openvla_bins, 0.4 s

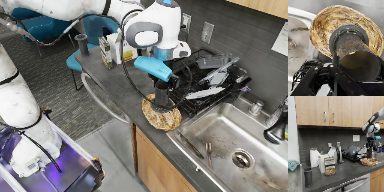R 77 -29 795, 3 70 71, -77 -44 47, 64. Camera 851, 0 -71 -70

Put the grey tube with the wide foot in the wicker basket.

128 129 129 128 128 129 71
